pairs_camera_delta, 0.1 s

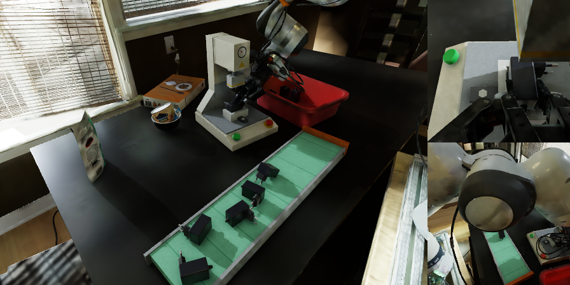R 96 -153 938, -61 79 6, -54 -47 69, 28. Camera 535, -4 -81 -59

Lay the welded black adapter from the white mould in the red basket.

position x=+1 y=+0 z=-3 rotation rx=+0.0 ry=-0.1 rz=-0.1 grip=-27
